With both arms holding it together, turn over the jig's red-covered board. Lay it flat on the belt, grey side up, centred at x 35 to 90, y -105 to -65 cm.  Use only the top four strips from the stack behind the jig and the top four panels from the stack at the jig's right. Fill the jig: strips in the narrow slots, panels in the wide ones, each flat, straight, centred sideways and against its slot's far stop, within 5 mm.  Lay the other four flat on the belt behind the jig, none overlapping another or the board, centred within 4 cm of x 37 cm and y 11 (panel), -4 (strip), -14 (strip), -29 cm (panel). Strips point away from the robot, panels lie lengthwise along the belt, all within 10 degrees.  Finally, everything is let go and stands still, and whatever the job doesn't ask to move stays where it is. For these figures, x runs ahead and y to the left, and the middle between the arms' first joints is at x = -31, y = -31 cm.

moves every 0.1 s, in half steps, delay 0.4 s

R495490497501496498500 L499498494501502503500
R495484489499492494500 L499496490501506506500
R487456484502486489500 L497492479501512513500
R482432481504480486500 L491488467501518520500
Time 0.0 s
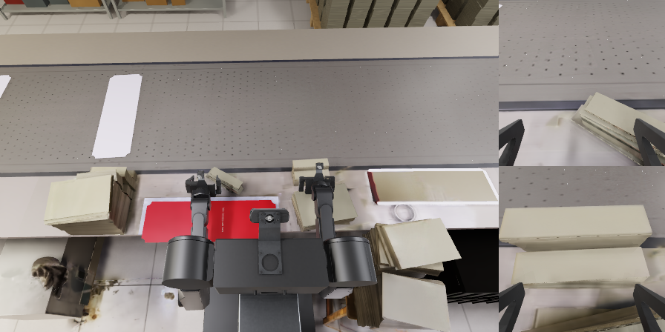C559 R573781405500564577600499500100e585776295 L456779406499538593600501501099e447776286

R488440485506484487500 L487488472502514518500
R482444481507482486500 L491486470504516519500
R470446473505474482500 L499480466503522524500
R474450478508478484500 L493484464500518522500
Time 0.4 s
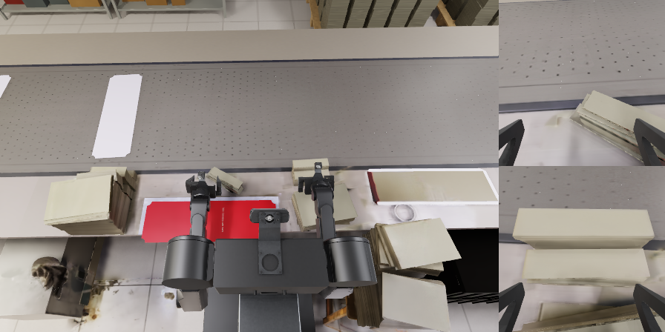C559 R571777403498565576600496506100e586776295 L456779405502538593600505496099e444775284

R473462472511478483500 L488482463502518523500
R460478463510472478500 L496478459504526527500
R452486453511468473500 L491478448505528532500
R454496450511468473500 L488478446504528534500
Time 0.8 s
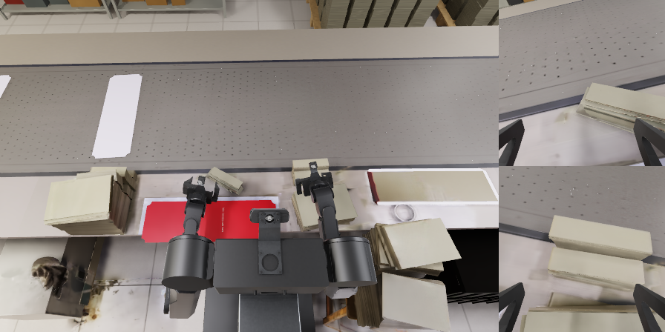C559 R566768399492563577597488520100e591774295 L454776399508537593597518485099e435772279

R450498449511468473500 L496476449503528531500
R452498449511468473500 L492474451503528531500
R450496449510466475500 L492474451503530531500
R453498452511468473500 L486476449505528532500
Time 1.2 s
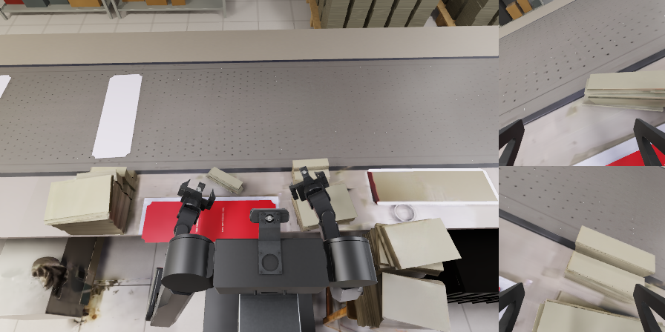C559 R559763394486558580591476533100e596773294 L453773393515537592590533472099e424766275

R450496452512468475500 L484482448509528530500
R448498448511468473500 L489492444509528526500
R449500447512468475500 L488510439510530524491
R448502448513468477500 L487518436513530521491
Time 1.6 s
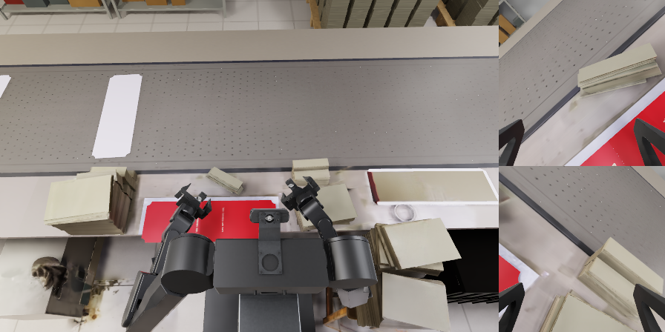C559 R547762385476555580574457551100e601771291 L452770382526540588573552455099e409754268

R447512445512470479500 L485528437512528518488
R446520444514472483500 L481532442510526517494
R459520453508478488500 L479530459506516513500
R462528453507480490488 L480526462506514513494
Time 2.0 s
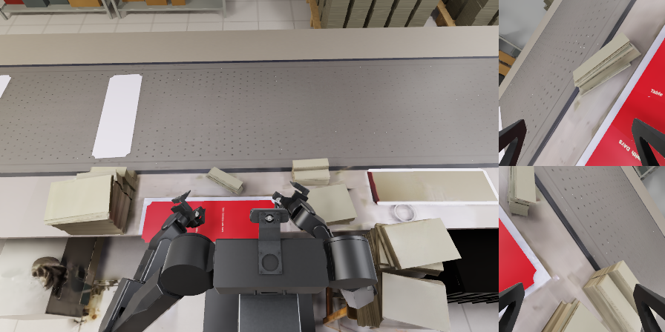C559 R536761377468552579554441560100e604769292 L451769371538537585552567447093e400742262

R459528458513480492488 L485520461511520512494
R452542446510478492494 L484526456508520513500
R452548446509478489494 L480532458506518513493
R452558449509480487493 L483528457507520514493
